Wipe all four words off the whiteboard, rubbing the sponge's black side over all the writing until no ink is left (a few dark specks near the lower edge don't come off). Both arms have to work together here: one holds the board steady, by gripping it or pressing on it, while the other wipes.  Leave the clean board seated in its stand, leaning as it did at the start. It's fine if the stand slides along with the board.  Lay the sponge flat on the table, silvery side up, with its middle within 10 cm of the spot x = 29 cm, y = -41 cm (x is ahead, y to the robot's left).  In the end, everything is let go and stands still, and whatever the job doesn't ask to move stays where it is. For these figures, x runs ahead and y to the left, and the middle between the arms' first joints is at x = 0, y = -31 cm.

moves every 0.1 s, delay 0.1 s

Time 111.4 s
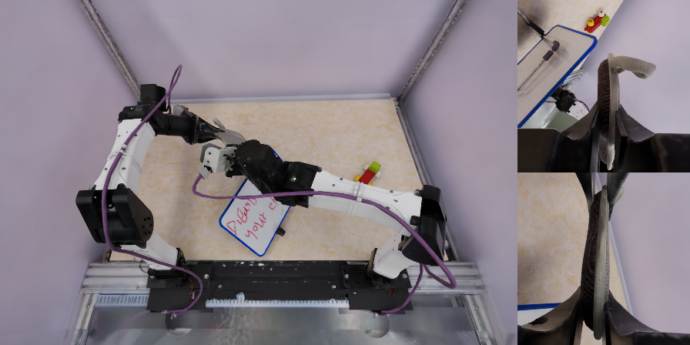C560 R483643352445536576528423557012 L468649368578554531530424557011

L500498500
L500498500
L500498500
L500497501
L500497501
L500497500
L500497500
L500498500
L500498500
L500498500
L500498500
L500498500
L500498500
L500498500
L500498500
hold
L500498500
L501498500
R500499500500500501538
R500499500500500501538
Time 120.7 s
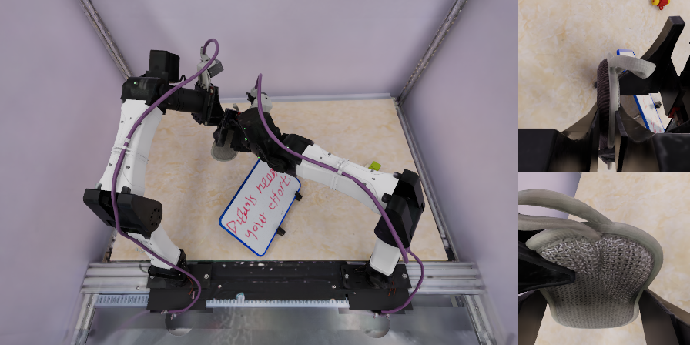C560 R472647366448537577578557526081 L475637371577555532556466424011

L500499502
L500499502
L500499502
L500499502
L500499502
L500499502
L500499502
L499499502
L499499502
L499499502
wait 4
L500500502501500500540
L500499502501500500540
L500500502501500500534
R498494504502501503490 L500504497
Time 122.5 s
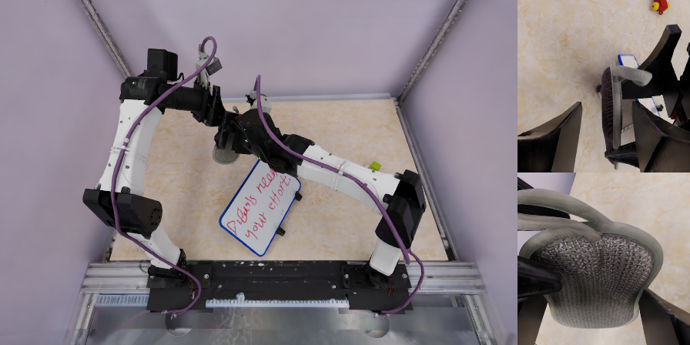C560 R473649365447540575579556526081 L475635372578553533555467423049

R498493505502501503490 L500506497497500502500
R498493505502501503490 L499506497497499502500
R498493505502501503490 L499506497497499502500
R498493504502501503490 L495503495497499502500
R498493504502501503490 L490500493497499502500
R497493503502501503490 L478492489497500502500
R498494503501501503490 L467485484497500501500
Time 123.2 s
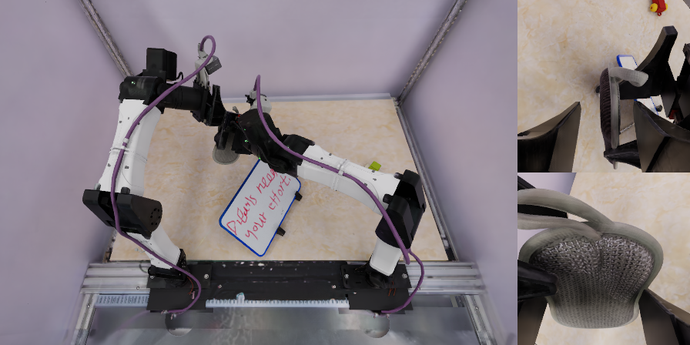C560 R473649365447539575579556527081 L474634372578552533555467423050

R499496502 L458488475494497498500
R501501501 L452494469492493495500
R510499500494500499490 L460513457489487492500
R517496500489499499490 L470523445489482489500
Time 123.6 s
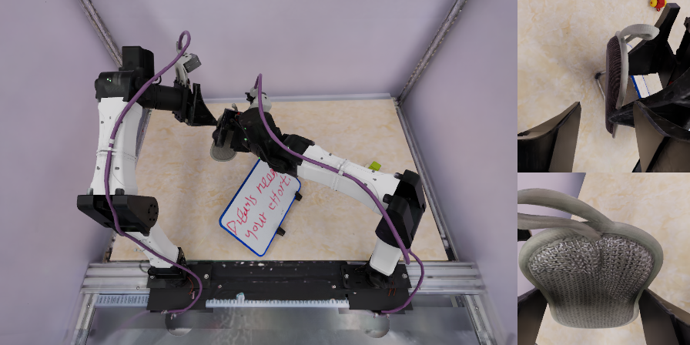C560 R472646365446536576577558528081 L462632368577553534558461429050

R535494496481496501490 L496535445492480488500
R549491491475494504490 L515537459497479489500
R560502477472492506490 L535541479499481490500
R563510463473491508490 L545546493498481492500
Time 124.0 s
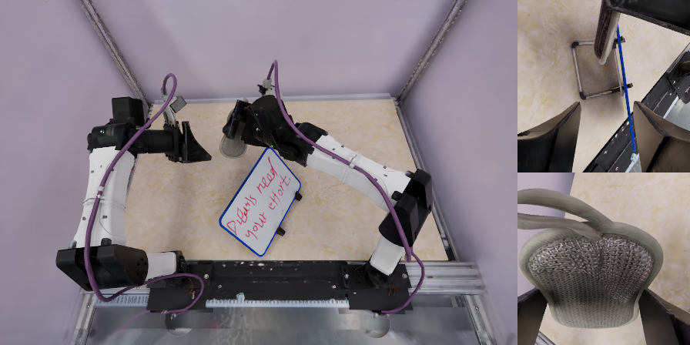C560 R482645369445544571576562519081 L460647346576552539564444448050

R557527450475490509490 L544538508498483495500
R552543446476489509490 L540527517500484496500
R542555453477489507490 L528510525503485497500
R535558463479489507490 L520504525505487498500
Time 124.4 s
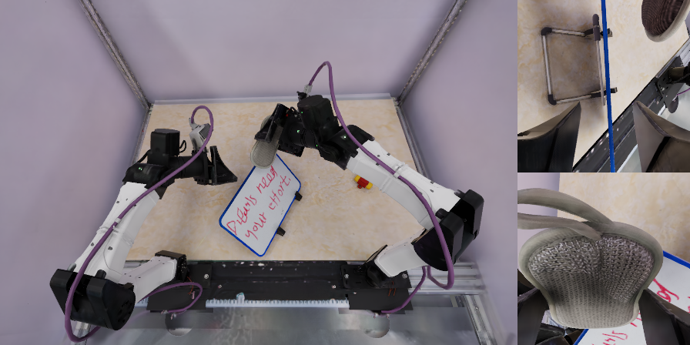C560 R503651359440553560570571507081 L476661339577552538564436458050

R523551479483489504490 L509500522505489499500
R513545487485489502490 L502500519505491500500
R502532492490489500490 L498502516504492501500
R497529495492490499490 L496504514504494501500
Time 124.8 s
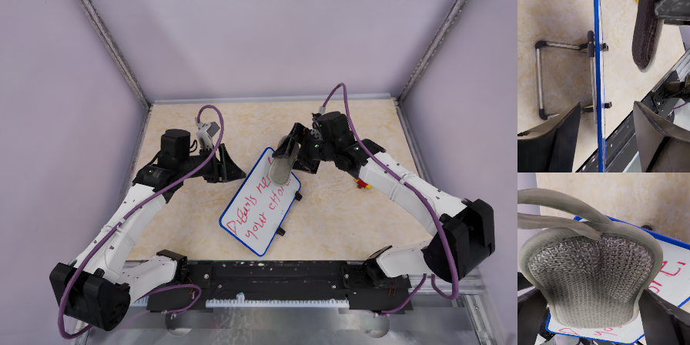C560 R513665355436560548568573498081 L481661342575549543565435460050

R497526493493491498490 L497504512503495501500
R498520492494493498490 L497503509503496501500
R499515492495494499490 L498501507502497501500
R499513491496495499490 L498500504
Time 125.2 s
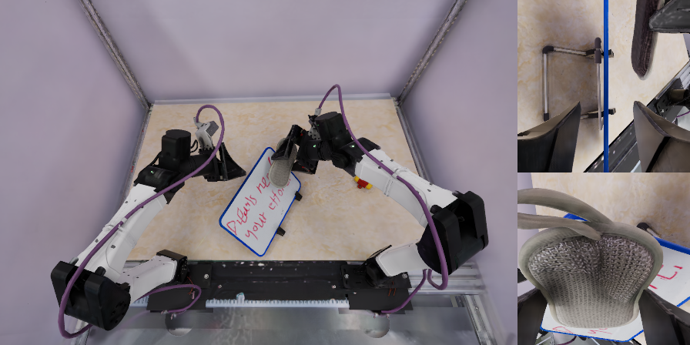C560 R512669355435562544568573499081 L480662345573549547567436462050

R499513492495495499490 L499499502
R499513492495496499490
R500513493495496499490
R501511494496498499490
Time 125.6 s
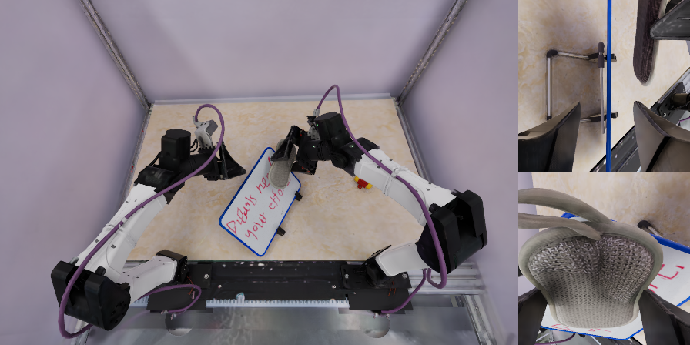C560 R512670355433562542568573500081 L480662346572549549568437462050

R502506495497499499490
R501503496
R501501498
hold
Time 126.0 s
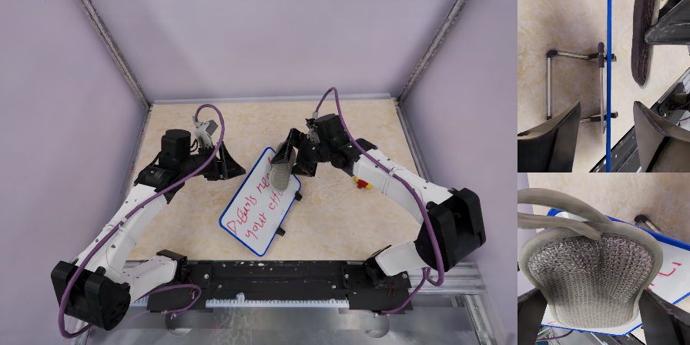C560 R512672354433563539568573499081 L480662346572549549568437462050

hold
hold
hold
hold
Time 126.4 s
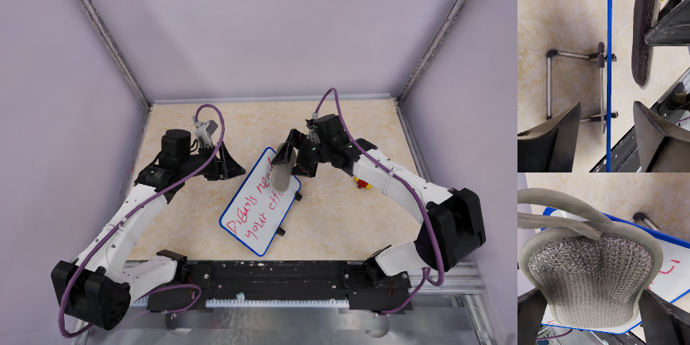C560 R512672353433564538569573499081 L480662346572549549568437462050

hold
hold
hold
hold
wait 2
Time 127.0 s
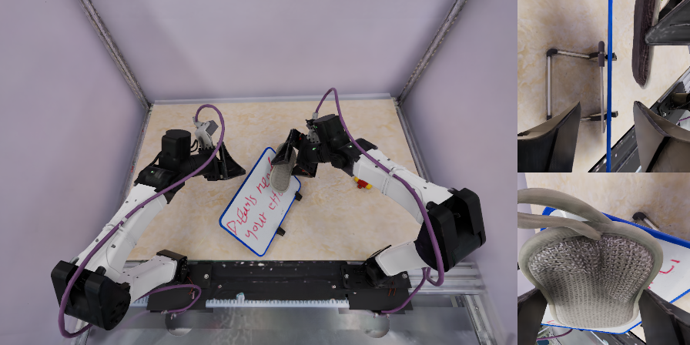C560 R512672353433564538569573499081 L480662345572550548568437463050

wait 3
R498500501 L504502498501501499500
R497501502501500499490 L507506496501502499500
R495503504 L510511495502502499490
R493505506 L513516493502502499490
R492506508 L512518493501501499482
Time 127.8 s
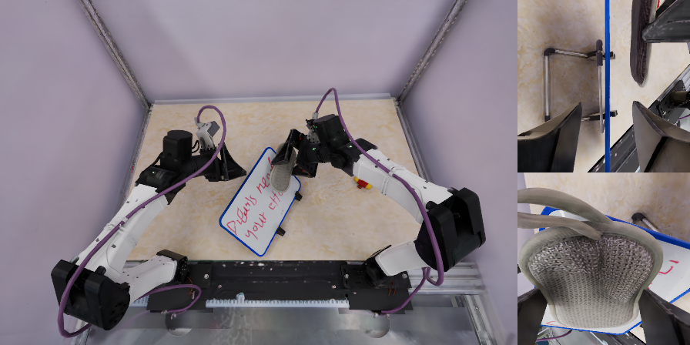C560 R512673353434565538569572498081 L481663344573549547567437461045

R489504509502500499490 L510515496502499500489
R487501509504500500490 L507509500503497500482
R486498510505499500490 L505506501504497500489
R487495510505500501490 L502504502503497499484
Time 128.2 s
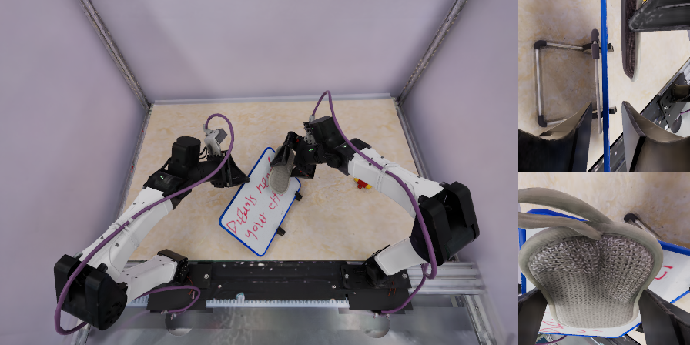C560 R511677354436567537571570496081 L485668342575550544566436460024

R488495510505500501490 L500503503503497499491
R490493509505500501490 L499502503503497500482
R491492507504500501490 L499501502503497500488
R492491507504500502490 L499502502502497500494
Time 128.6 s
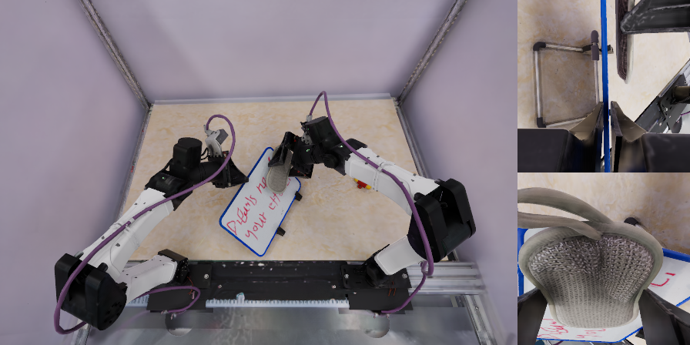C560 R510678355437568538572569497081 L485668342575550544566436460006

R493492506504500502490 L499502501502497500500
R493493505503499502490 L500502501503498500500
R493494505503499502490 L500502502
R491498505 L500502502
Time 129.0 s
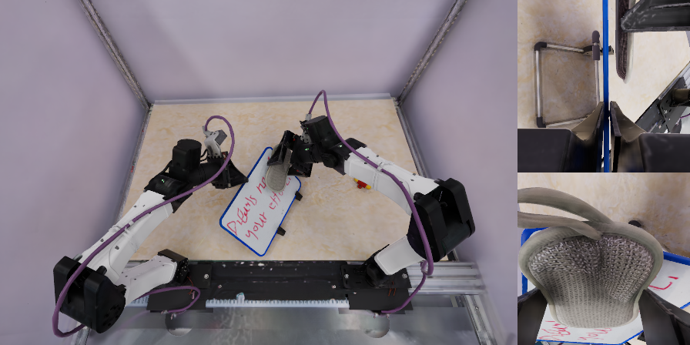C560 R509677356436566539572570499081 L485668342574548546566436461005

R489504504 L500502502
R489508503 L500502502
R489509503 L500502501
R493513490
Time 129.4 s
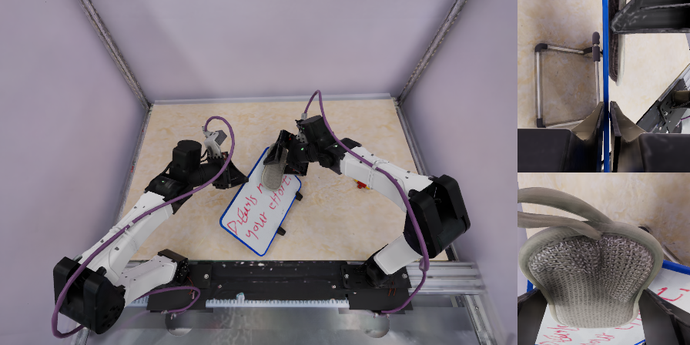C560 R506678357435565539571570501081 L485668342574548547566436461005

R495520476
R493522463
R491523452497500499490 L501501499
R484522444494499498490 L501501499
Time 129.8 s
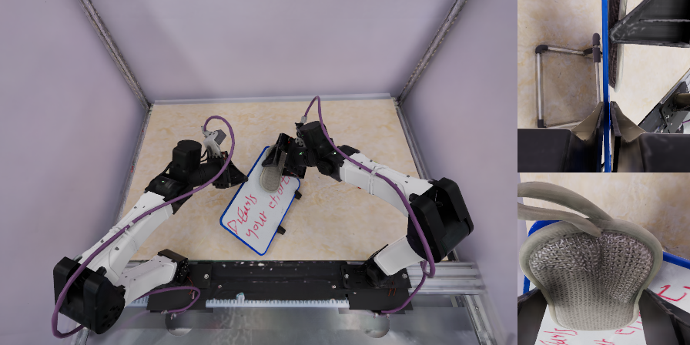C560 R504679355435562544570571503081 L485668343573548549567437462006

R481521443493499498490 L501501498
R486518456494500499490 L501501498
R486517458494501499490 L501501498
R484516457494501500490 L501501498
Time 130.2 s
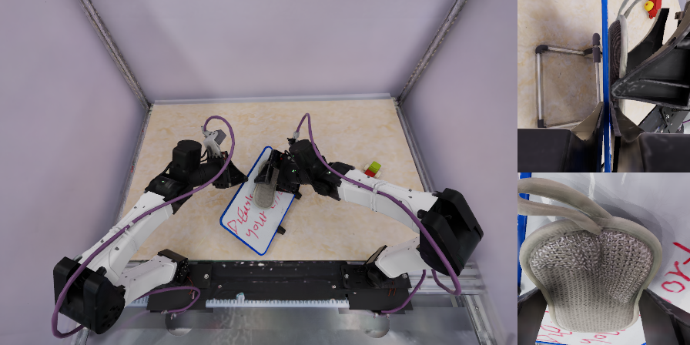C560 R499680342435563543571570504081 L485668343573548549567437462006

R487515461494500500490 L501501499
R483514457491502502490 L501501499
R481514457488505503490 L501501498
R486514464489505503490 L501501498
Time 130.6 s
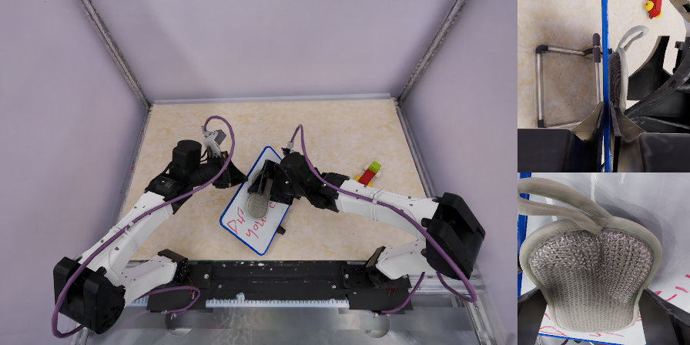C560 R493680333436563544570571502081 L485668343573548549567437461006

R484512465486507505490 L501501498
R485510469482511507490 L501501497
R482506471479514508490 L501501497
R480504472478515509490 L501501497
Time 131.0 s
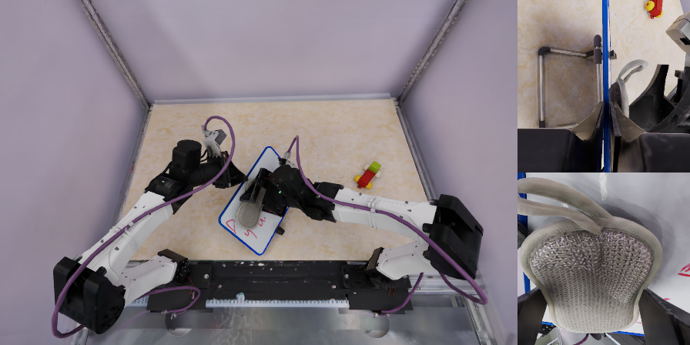C560 R488679325435563544566575490081 L484668343573548549568438459006

R479502473477515509490 L501501497497500499495
R480500476478515509490 L501502497497500499495
R486506476482512505490 L501501497497500499495
R492512474486508502490 L501501497497500499495
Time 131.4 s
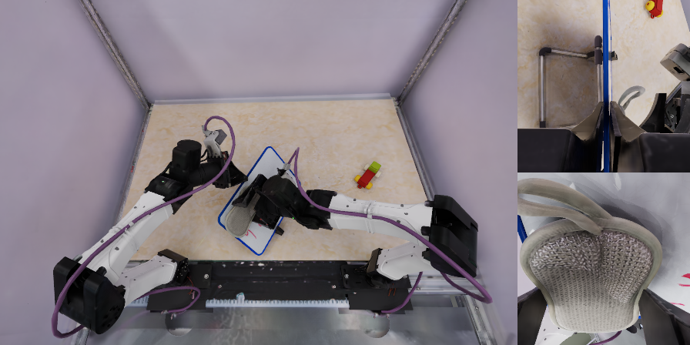C560 R482678319435564542556577470081 L484668343573548549568439459006

R505525475491504497490 L501501497497500499495
R516535476494501494490 L501501497497500499495
R528546480497498492490 L501501497497500499495
R537552485499498491490 L501502497497500499495
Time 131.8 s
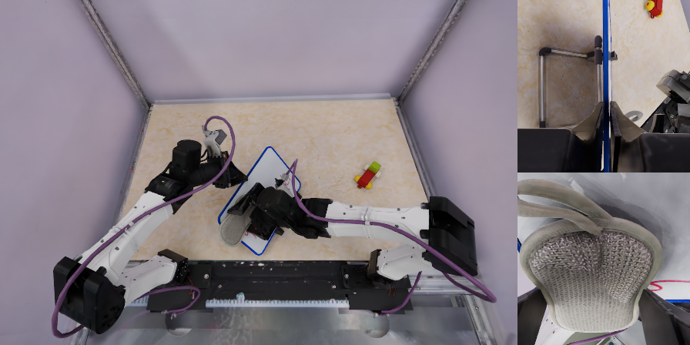C560 R480680312435564539553576463081 L484668343573548549568439459006

R540548495501498493490 L501501497497500499495
R540545503502497493490 L501501497497500499495
R539537516503497494490 L500501497
R538530527503498495490 L500501497
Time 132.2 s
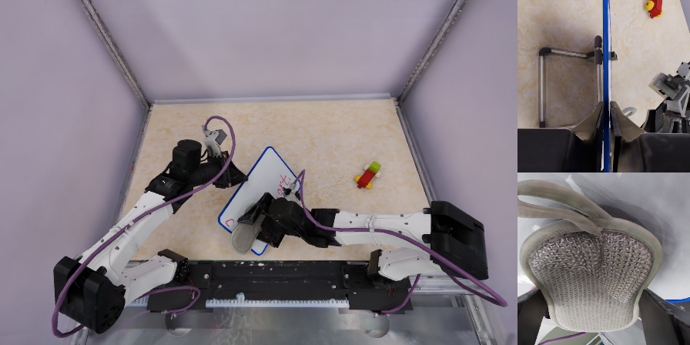C560 R487688309434564538554577466081 L485668343573548549567439459006

R537521537503499496490 L500501497
R536515542503499496490 L500501497
R531514536503501495490 L500502497
R532513539504502494490 L500502496
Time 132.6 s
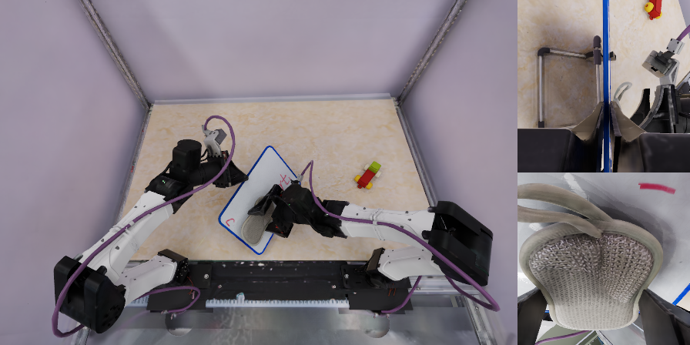C560 R493690317431563535554577467081 L485668344573547550567438460006

R534514542504503493490 L500503494497502501496
R529513534503502494490 L500504494497502501496
R529512535502501494490 L500503494498502501496
R527511536502500495490 L500503494498502501496
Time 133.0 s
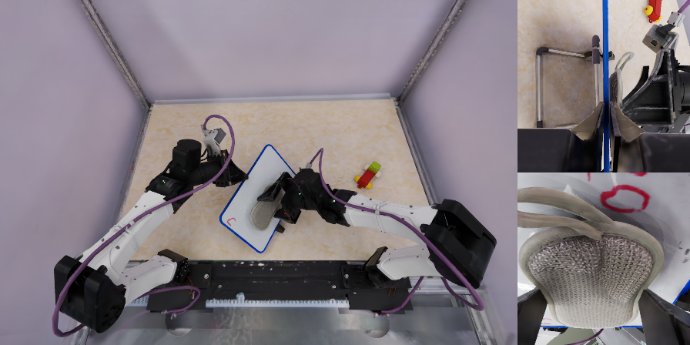C560 R500691328432563538554578467081 L485668344573547550567437461005

R524509531501500495490 L500503494498502501496
R525509535502500495490 L500503494498502501496
R526508538502500495490 L500503494498503501496
R523508534502500496490 L500503494498503501496
